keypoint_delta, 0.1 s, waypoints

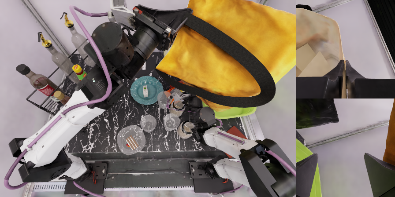R 229 525 345, 2 -21 98, 19 -96 -21, 85. L 79 199 309, 59 -29 75, -1 -93 -36, 5. Camera 780, -2 90 43, 100 2 0

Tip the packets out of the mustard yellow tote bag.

R485500500499504501501496499 L493490493494504505494496503
